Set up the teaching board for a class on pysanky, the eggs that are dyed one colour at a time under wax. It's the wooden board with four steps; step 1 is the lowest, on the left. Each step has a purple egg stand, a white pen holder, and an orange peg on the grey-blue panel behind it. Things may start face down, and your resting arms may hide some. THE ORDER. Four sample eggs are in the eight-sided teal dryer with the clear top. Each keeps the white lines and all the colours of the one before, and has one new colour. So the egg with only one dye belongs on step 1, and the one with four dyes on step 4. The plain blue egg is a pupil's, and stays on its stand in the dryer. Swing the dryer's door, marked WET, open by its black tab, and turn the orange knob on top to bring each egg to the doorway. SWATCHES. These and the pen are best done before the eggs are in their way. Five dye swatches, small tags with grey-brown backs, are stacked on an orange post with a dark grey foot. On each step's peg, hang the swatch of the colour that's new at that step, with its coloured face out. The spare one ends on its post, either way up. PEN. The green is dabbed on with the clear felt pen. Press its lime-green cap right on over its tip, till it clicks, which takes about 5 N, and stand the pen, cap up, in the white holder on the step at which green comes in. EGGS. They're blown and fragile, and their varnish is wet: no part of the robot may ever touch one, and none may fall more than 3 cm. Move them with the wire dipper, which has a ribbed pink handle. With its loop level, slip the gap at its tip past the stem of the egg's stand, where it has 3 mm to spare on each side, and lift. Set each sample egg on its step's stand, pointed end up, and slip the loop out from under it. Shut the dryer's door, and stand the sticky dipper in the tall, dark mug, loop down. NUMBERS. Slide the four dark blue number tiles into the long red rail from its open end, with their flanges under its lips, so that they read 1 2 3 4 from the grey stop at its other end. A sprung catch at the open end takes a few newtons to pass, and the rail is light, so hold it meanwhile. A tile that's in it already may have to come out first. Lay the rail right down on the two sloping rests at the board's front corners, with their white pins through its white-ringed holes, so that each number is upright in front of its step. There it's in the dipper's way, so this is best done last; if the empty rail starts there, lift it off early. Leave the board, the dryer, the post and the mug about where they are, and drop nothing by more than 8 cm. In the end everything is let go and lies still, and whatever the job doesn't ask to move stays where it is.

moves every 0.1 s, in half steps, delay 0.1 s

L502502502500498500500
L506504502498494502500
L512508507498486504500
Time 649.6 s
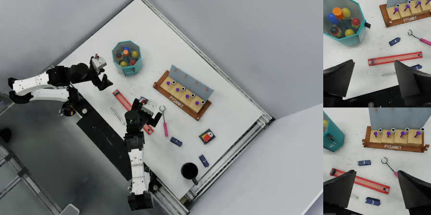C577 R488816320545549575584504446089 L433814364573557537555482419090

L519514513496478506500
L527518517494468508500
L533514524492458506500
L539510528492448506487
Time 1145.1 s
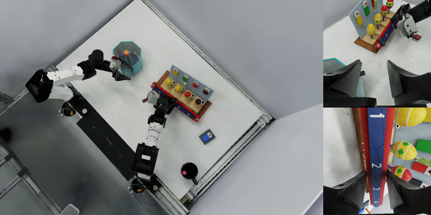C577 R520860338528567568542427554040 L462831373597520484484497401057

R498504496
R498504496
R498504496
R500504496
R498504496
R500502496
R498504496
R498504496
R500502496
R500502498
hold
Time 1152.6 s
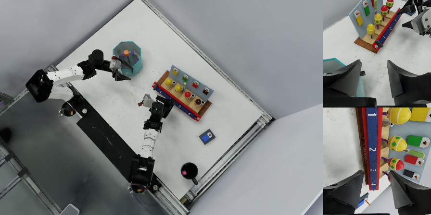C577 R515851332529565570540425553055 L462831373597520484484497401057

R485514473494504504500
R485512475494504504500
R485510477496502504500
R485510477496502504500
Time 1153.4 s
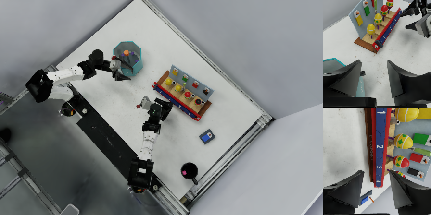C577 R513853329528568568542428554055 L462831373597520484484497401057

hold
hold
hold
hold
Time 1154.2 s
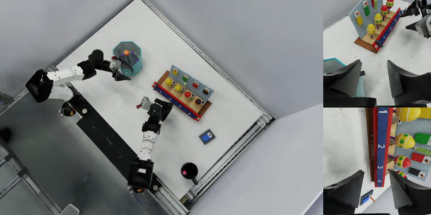C577 R513853328528568568543428555055 L462831373597520484484497401057

hold
hold
hold
hold
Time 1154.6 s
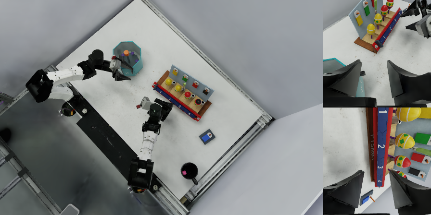C577 R513853328528568568543428555055 L462831373597520484484497401057

hold
hold
hold
hold
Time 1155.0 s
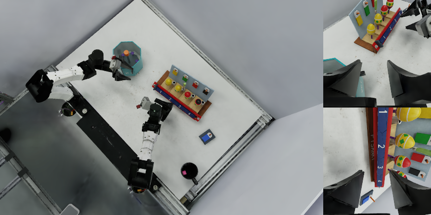C577 R513853328528568568543428555055 L462831373597520484484497401057

done
